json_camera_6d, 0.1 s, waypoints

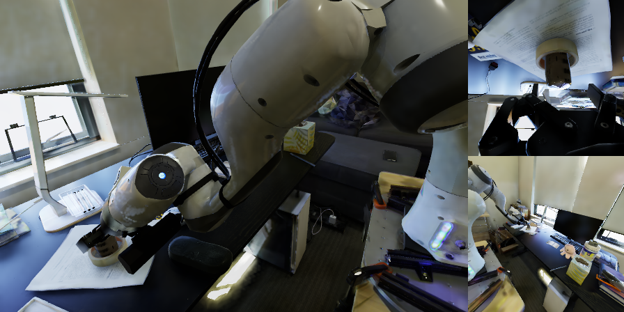R -313 186 579, -60 46 66, -52 41 -75, 80. Camera 499, -5 -90 -44
{"arm": {"position": [-0.313, 0.186, 0.579], "rotation": [0.615, 0.788, 0.011, -0.517, 0.413, -0.750], "gripper": 0.080}}

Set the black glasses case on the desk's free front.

{"arm": {"position": [-0.257, 0.147, 0.552], "rotation": [0.758, 0.637, -0.142, -0.487, 0.407, -0.773], "gripper": 0.086}}
